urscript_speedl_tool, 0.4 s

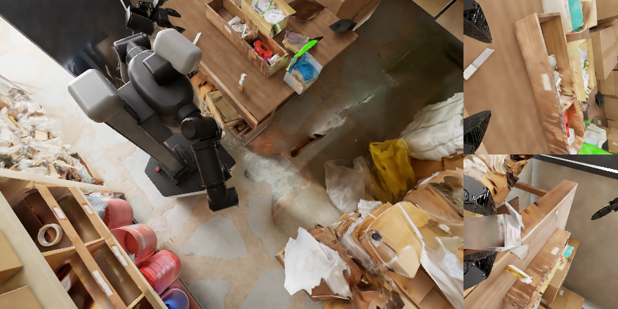R -104 1329 488, 4 21 98, 91 -41 5, 48. L -276 1218 1072, 77 59 24, 30 -1 -95, 92. Camera 2208, 0 97 23, 100 0 0

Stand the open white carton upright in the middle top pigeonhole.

speedl(in_tool([0.081, -0.351, -0.359, 1.50, 0.32, -0.09]), a=5) # right
rq_move(128) # right
speedl(in_tool([0.000, 0.000, 0.000, 0.00, 0.00, 0.00]), a=5) # left
rq_move(0) # left
